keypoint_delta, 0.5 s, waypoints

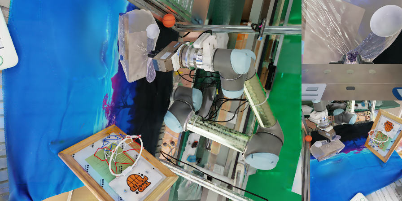R 721 566 -117, -1 100 0, 92 1 39, 20. Camera 661, 74 59 -33, 62 -78 0

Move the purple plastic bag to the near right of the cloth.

R544514480517501508480500493
